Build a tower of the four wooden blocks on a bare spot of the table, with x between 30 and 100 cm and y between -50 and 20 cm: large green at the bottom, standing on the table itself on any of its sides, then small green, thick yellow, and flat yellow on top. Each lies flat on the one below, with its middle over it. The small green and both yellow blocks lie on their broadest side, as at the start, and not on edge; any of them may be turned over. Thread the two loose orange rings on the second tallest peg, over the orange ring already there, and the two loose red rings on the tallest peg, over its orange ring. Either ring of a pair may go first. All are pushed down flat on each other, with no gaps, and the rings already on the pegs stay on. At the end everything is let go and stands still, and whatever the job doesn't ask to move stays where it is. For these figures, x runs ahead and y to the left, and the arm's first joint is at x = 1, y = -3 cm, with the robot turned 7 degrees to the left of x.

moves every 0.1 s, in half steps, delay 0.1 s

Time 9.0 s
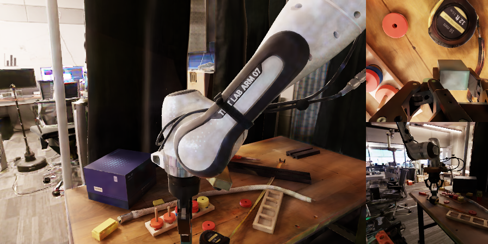C515 R499606375502600502494502400035e584475326

R486500503494500504490
R488500503
R488500505
R490502503
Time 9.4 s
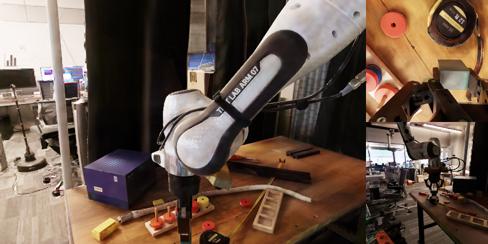C515 R499606376500600500494500400035e584475326

R490502501
R494504500
R496504498
hold
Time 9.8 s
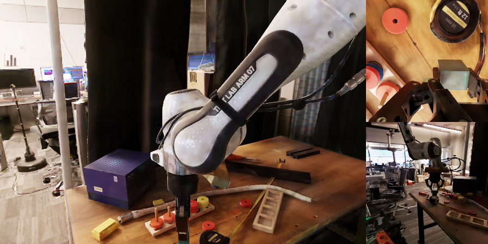C515 R498606376500600500494500400035e583476327

hold
hold
R502496498
R502496500
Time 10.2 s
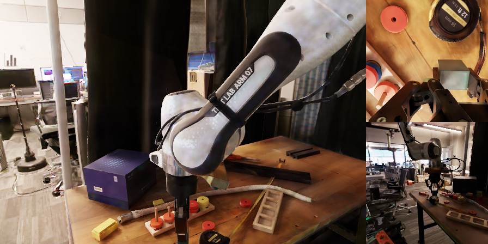C515 R497606376500600500494500400035e583476327

R504498500
R504498498
R504498498
R502498498
R502498498
R504498498
R504498498
R504498498
R504506498
R504514498
R504522498
R502530498
R502532500
R498530502
R496526504
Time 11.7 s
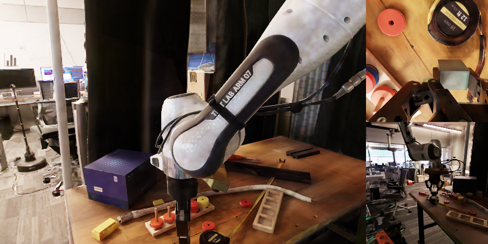C515 R498609375502600498494499400035e582476328

R494520506
R494516506
R494514506504500504490
R494514506504500504490
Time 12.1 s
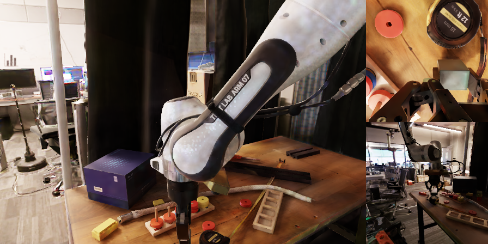C515 R498610375502600498494498400035e581477329

R494514506
R494516506
R496514504
R500510502
R500506502
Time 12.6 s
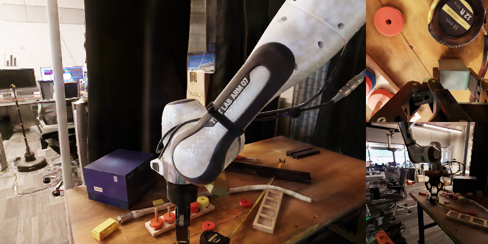C515 R498612375501600499494499400035e580477329

R500504502
hold
hold
hold
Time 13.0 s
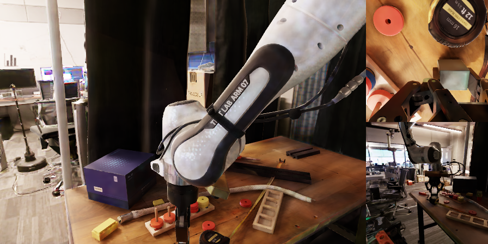C515 R498612375500600499494499400035e580477329

R500500502502500500523
R500500502502500500523
R502500502502500500523
R502500502502500498516
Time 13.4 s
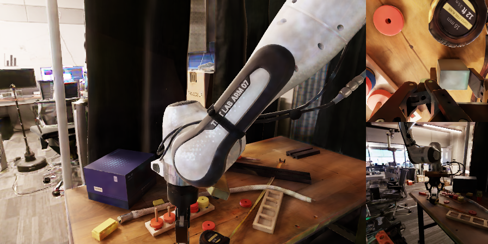C515 R498612376500600500494500400050e580477329

R502500500500500498507
hold
hold
hold
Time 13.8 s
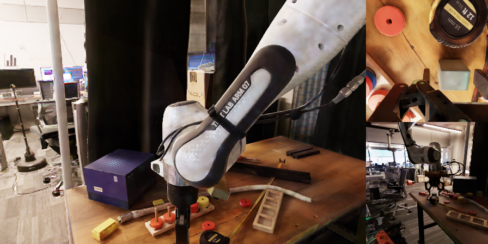C515 R498612376500600500494500400057e580477329

hold
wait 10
R498498502
R498482502
R498466502
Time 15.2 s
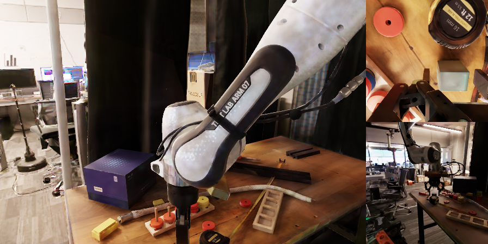C515 R498612376501600500494500400057e581477329

R499440514500496502500
R501418526500494502500
R505418566500480502500
R507428602500468502500
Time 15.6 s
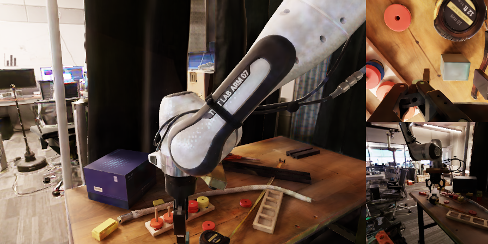C515 R497604379501600500497500400057e582477329

R509450635500456502500
R506472653498446502500
R500488660498438502500
R494498662496434500500
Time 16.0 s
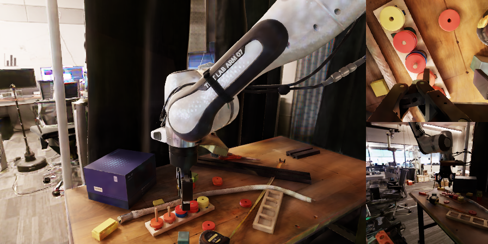C515 R500596400501600502520502402057e582478333

R488504654496438500500
R485504647496442500500
R481504633496450502500
R482506621498458502500
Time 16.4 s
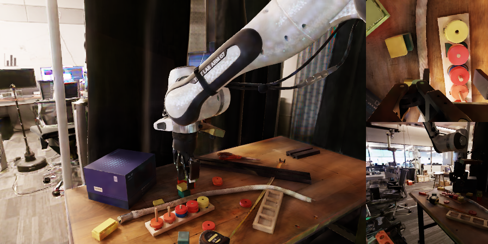C515 R500595421501600501546500411057e578483343

R483510601498468502500
R486514585498474502500
R487518563498482502500
R488522545498488502500
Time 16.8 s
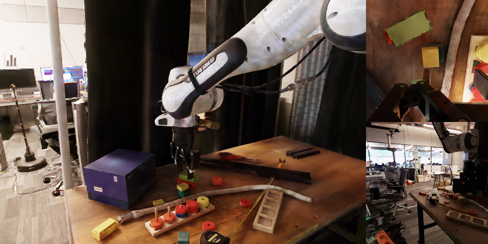C515 R500596433501600501556500417057e575489350

R490518530498492502500
R491512518498494502500
R493506512500494502500
R496502508500494502500
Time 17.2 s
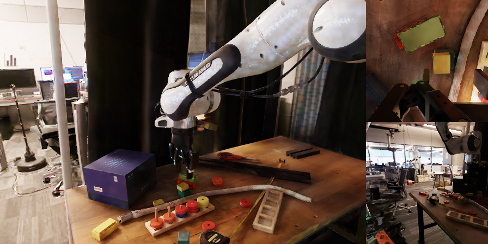C515 R499598437501600500558500418057e573492353

R498502506500494502500
R498502506
R498502504
R498504504
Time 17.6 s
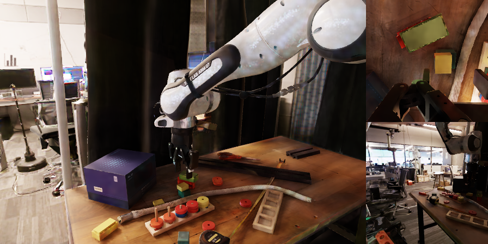C515 R499598437501600501559500419057e573492353

hold
hold
hold
hold
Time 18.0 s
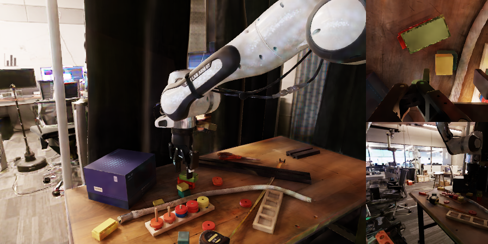C515 R499598438500600500560500420057e573492354

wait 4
R500516498
R500532498
R500554498
R498570498
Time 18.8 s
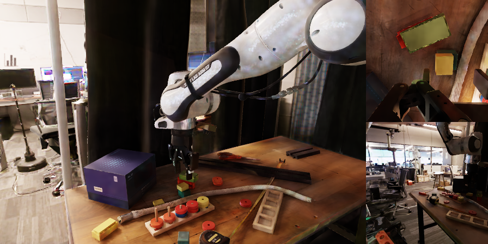C515 R498601437501600500560499420057e572494355

R500572498
R500566498
R502548498
R502532498
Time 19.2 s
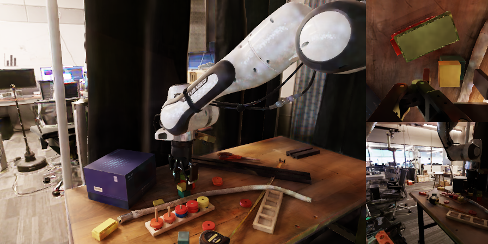C515 R498611438501600499560499420057e570497357

R502516496
R504506496
R504502496
R504502496
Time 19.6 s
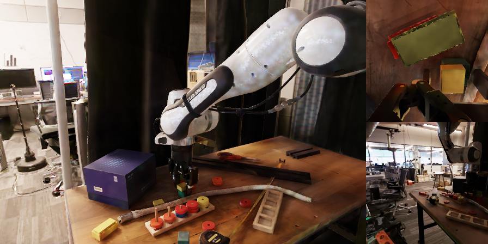C515 R498613438501600499560499420057e570498358

R504502496
R504502496
R506500496
R506498494
R506496496
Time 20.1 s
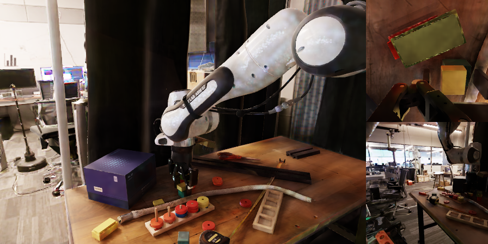C515 R498614438500600500560500420057e570498358

R504494496
R504492496
R502492498
R502496498
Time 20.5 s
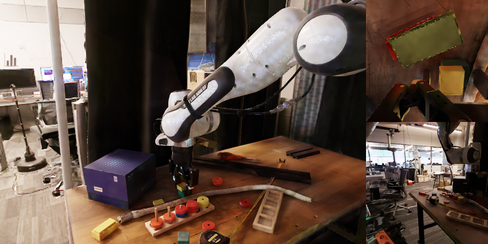C515 R498613437500600500560500420057e570497357

hold
hold
hold
hold
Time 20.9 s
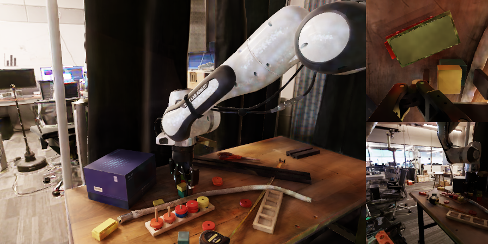C515 R498613437500600500560500420057e570497357

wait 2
R498502502500500500460
R498502502500500500460
R498502502500500500460
R498502502500500500460
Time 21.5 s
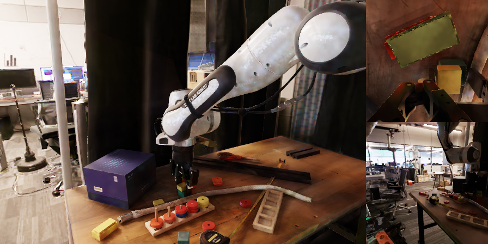C515 R498613437500600500560500420036e570497357

R498502502500500500464
R498502502500500500468
R498502502500500500468
R498502502500500500468
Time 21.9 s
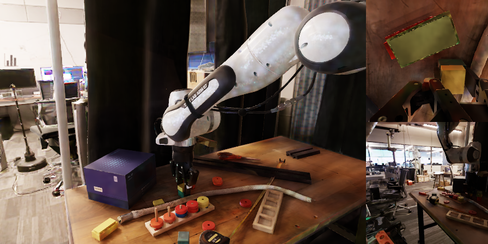C515 R498613437500600500560500420032e570496357

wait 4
R498484502
R498466502
R498436494500504500490
R501408484498508500490
R505394438498520498490
R507390396496532498490
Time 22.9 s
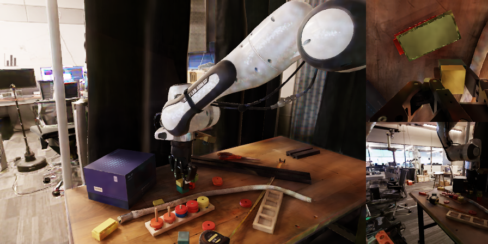C515 R497605437499600502556502417032e572493354

R512418348496544498490
R517446313494554498490
R526470299494560498490
R528484299496564500490
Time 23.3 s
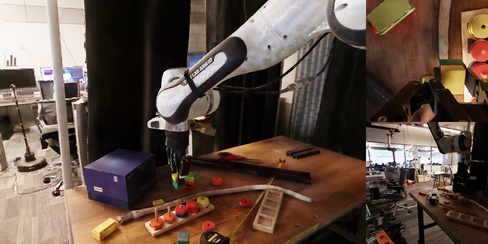C515 R494596421501600501538501408032e575486345

R529488317498560502490
R528488333500554504490
R527490355500544504490
R525490371500536504490
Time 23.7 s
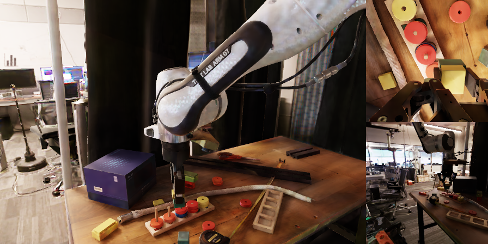C515 R495595393502600500508500400032e581478332

R523494393500528504490
R521498409500522504490
R517504433500514504490
R516508451498510504490
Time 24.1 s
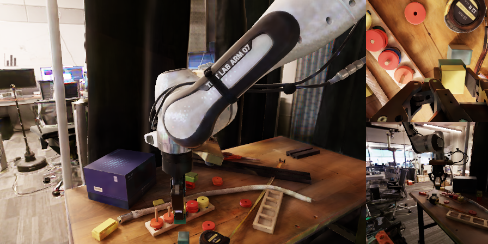C515 R496596379502600501496501400032e585475326

R513504471498506504490
R513500483
R509494486
R509490488
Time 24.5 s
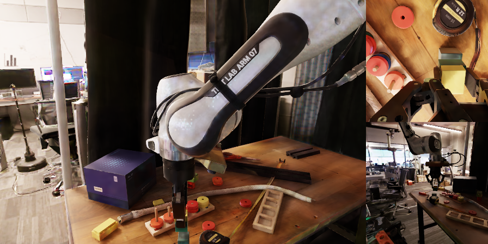C515 R497598377502600501495501400032e586475325

R507490488
R507490488
R507490488
R506492490
R504496494
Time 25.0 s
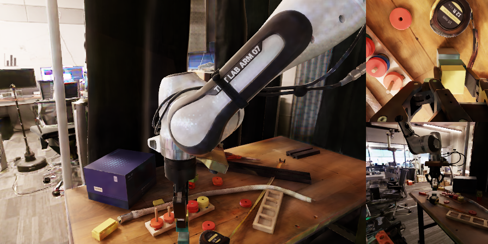C515 R497597376501600500494500400032e587474324

hold
hold
hold
R498502502
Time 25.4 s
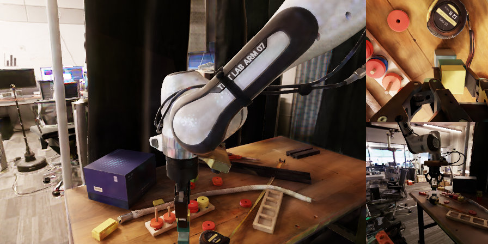C515 R498596375500600500493500400032e588474323

R498502504
R498502504
R498502504
R496502502
R496502502
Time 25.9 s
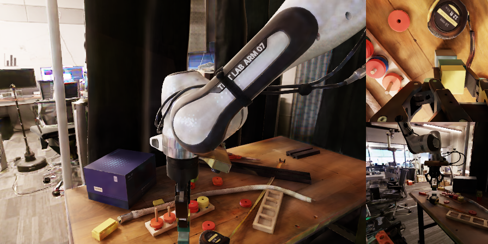C515 R498596375500600500494500400032e588474323

R496502502
R496502502
R496502502
R496502502
R496502502
R496502502
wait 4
